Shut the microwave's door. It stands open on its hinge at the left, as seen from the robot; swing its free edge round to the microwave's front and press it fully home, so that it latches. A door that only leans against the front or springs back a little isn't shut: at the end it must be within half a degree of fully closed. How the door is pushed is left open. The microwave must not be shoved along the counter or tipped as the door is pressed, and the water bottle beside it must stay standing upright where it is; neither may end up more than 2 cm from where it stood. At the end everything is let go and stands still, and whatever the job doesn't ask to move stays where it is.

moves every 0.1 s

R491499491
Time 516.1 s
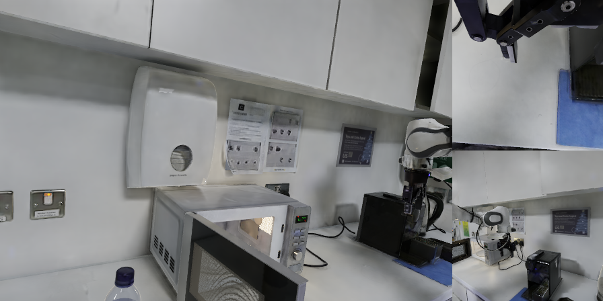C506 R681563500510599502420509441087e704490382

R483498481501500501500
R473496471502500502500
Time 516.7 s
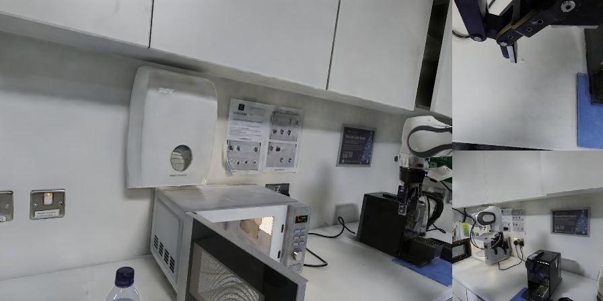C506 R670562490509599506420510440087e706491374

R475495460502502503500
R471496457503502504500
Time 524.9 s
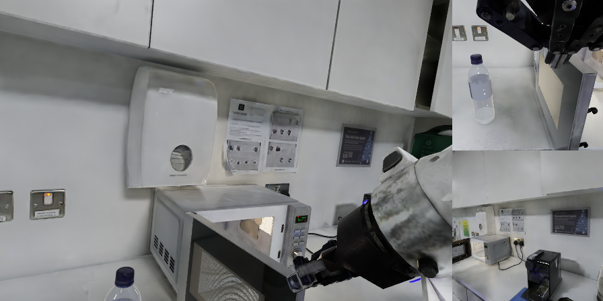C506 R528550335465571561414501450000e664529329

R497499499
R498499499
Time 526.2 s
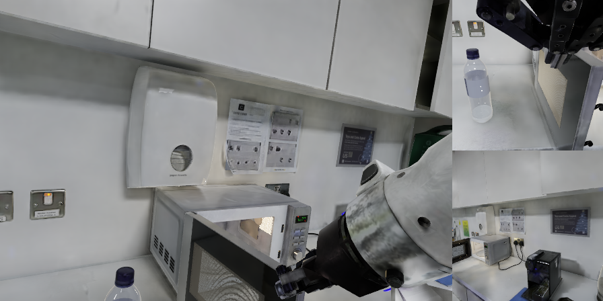C506 R525554338467572562413502451000e661530330

R482534529
R488533531
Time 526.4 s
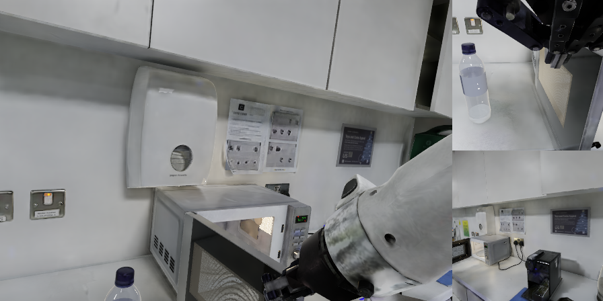C506 R522560343467571562412501452000e660532329

R493531532
R502527533501497501500
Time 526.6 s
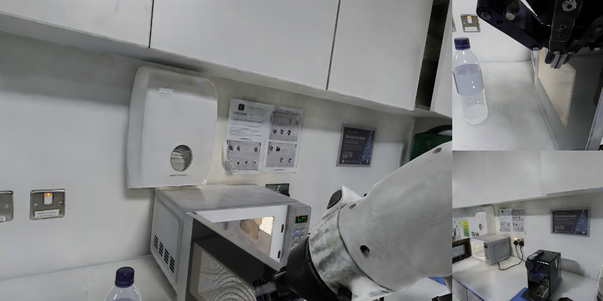C506 R520565348467571562412501453000e660533328

R510524534500497501500
R521519534500497500500
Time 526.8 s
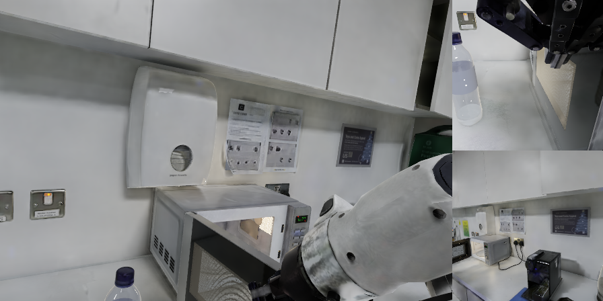C506 R520568352467571562412501453000e661533328

R529514535500496500500
R536509536500496500500
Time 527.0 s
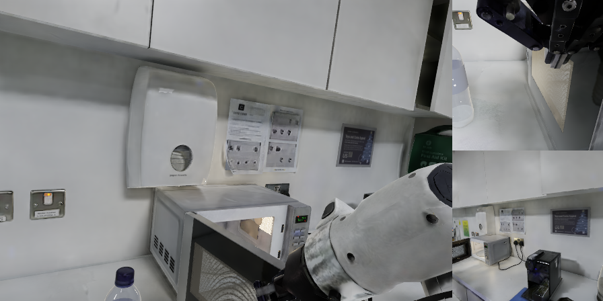C506 R524570358467570563412500453000e666532326

R541507538500496500500
R537507532499496499500
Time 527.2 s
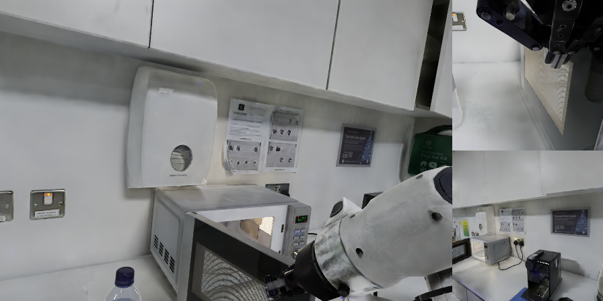C506 R527570361466570563412500453000e670531325

R537507533499496499500
R537507534499496499500
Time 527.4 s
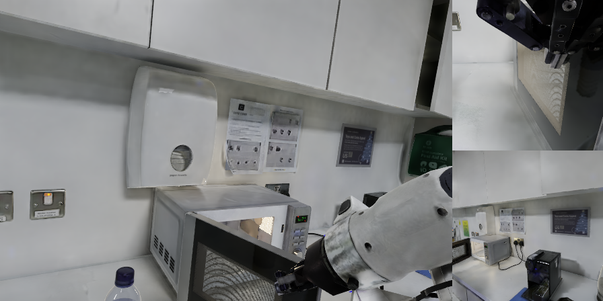C506 R533570367466570563412500453000e675529324

R538507536499496499500
R539509539499496499500
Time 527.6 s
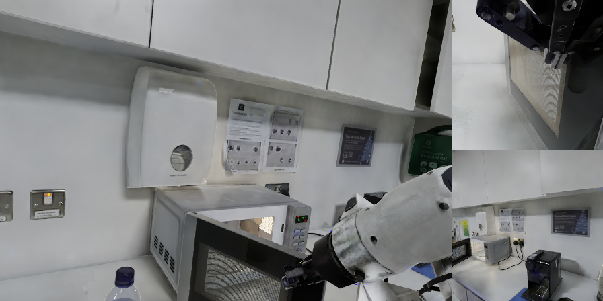C506 R536570371466570563412500453000e678528324

R539511541499496499500
R538512542499495498500
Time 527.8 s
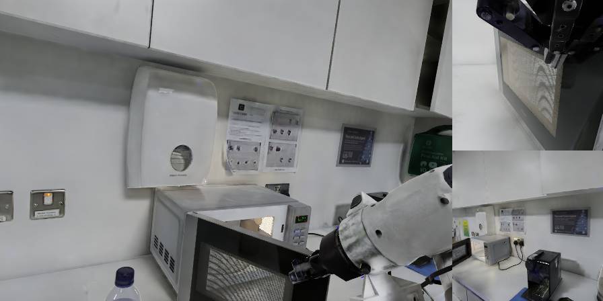C506 R542570378466570563412500453000e683527324

R535513544499495498500
R533514545499495498500
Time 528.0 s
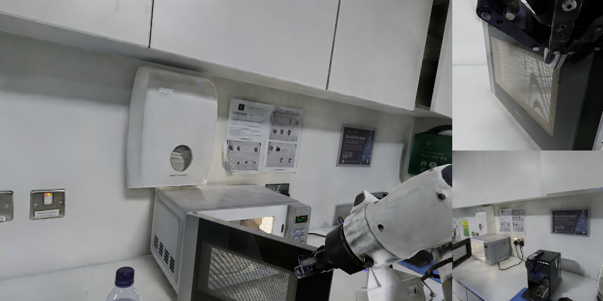C506 R545570382466570563412500453000e686526324

R531514545499496499500
R529515546499496499500
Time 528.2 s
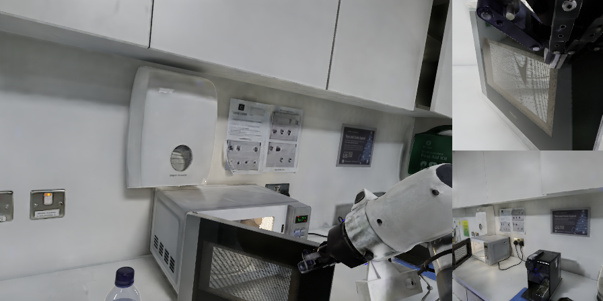C506 R549571390466570563412500452000e688524325

R527515547500495499500
R525516547500495498500
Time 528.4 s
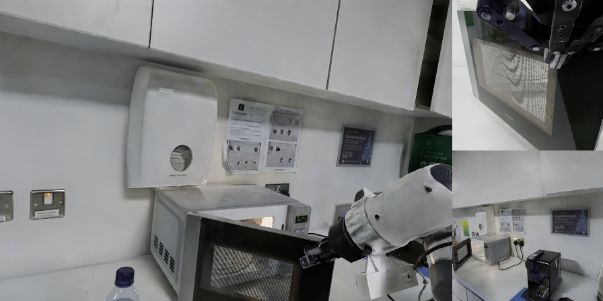C506 R551571395465570562412499452000e689523326

R522516548500495498500
R520516548500496498500
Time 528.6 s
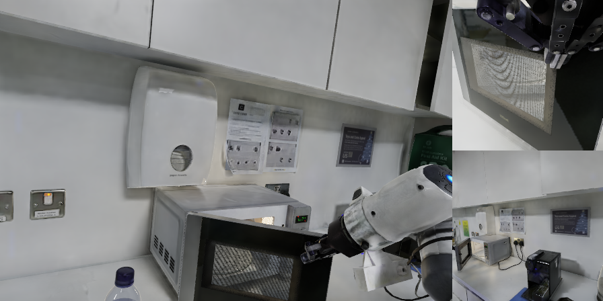C506 R554572404465570563412499452000e690521327

R518515548499496498500
R514514549499496498500
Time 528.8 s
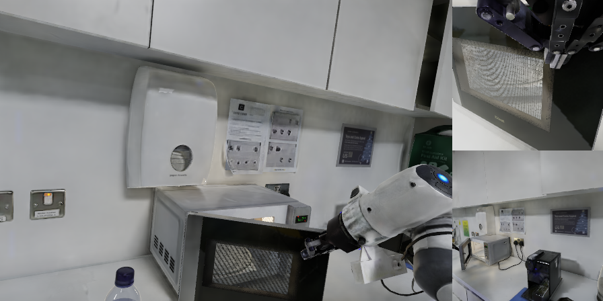C506 R556573411465570562412499452000e689519329

R511513551500495498500
R509513551500495498500
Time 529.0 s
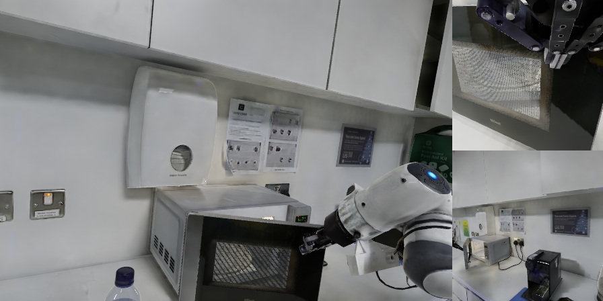C506 R557573418465570562413499452000e687517331

R506513551500496498500
R504513550500496498500
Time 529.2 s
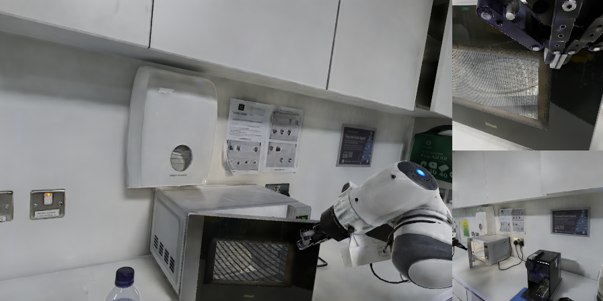C506 R557573426465570562413498452000e684514334

R502512543500496498500
R499512542501496497500
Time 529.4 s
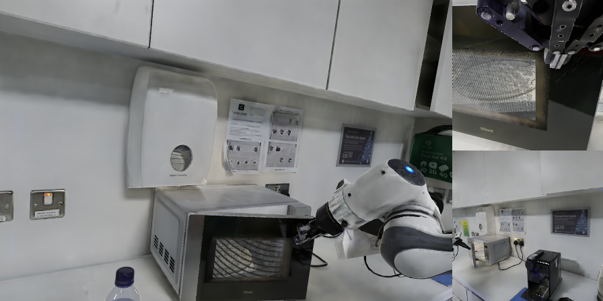C506 R557573432464570562412498452000e681513336

R497513541501495497500
R494512538501495497500
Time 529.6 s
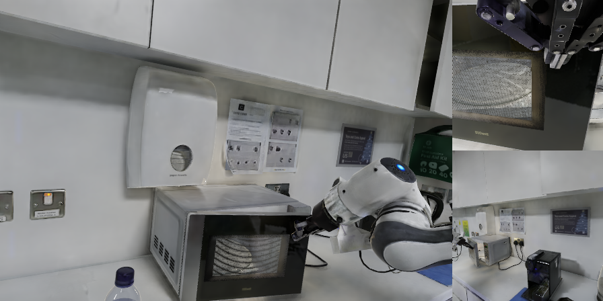C506 R556573440464570561412498452000e677510340

R491512535501495497500
R490511529501495497500
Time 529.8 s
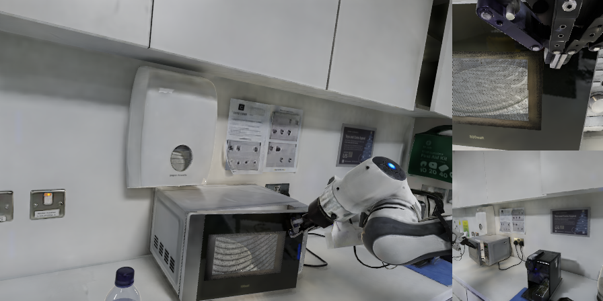C506 R555573445464570561412498452000e674509343

R489511524501495497500
R490511518501495497500
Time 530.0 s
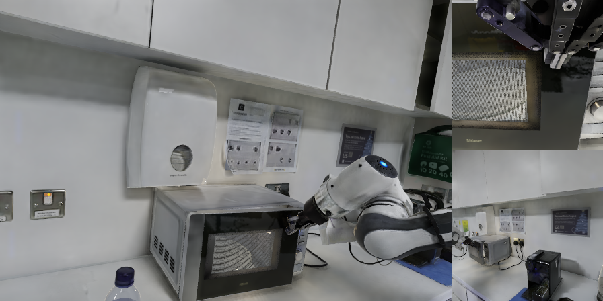C506 R554574450464571561412497452000e671507346

R491511515501495497500
R492510512502495497500
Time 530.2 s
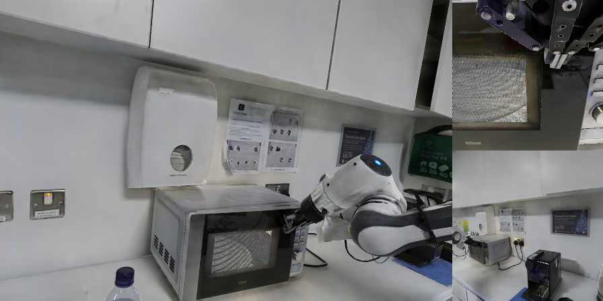C506 R553574452464571561412497452000e669507348

R493510510502495497500
R495509507502495497500
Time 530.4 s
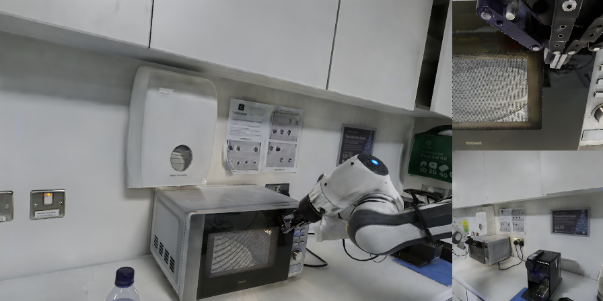C506 R552574453464571560413497452000e668506350

R495508509503496497500
R495508511503496497500
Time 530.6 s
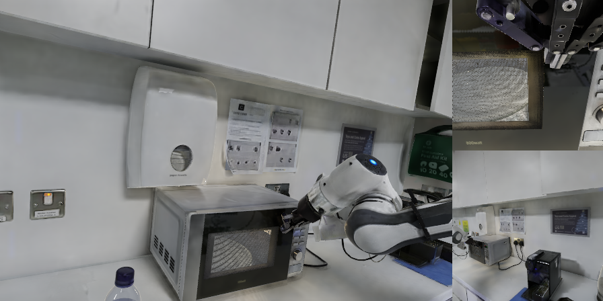C506 R551574453465572560413498452000e667506350

R495508511503496497500
R495507512503496498500
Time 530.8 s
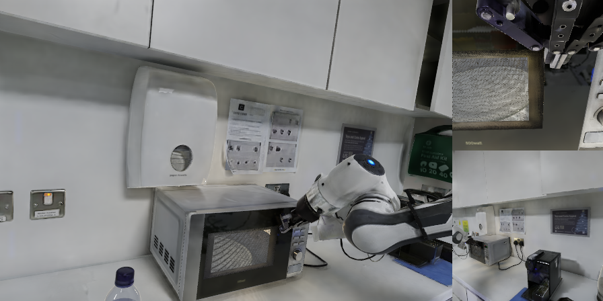C506 R551575454465572560413498452000e667506351

R495507513503496498500
R495506512503496498500
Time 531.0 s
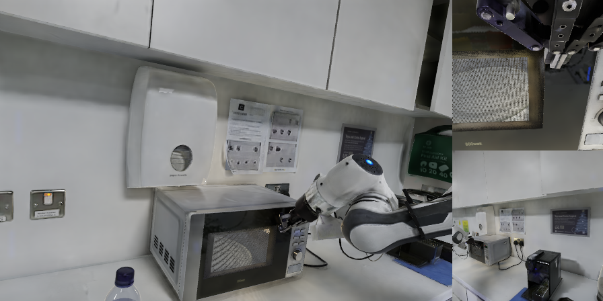C506 R550575455465572560412498452000e666506351

R496506510503495498500
R500500500500500500500
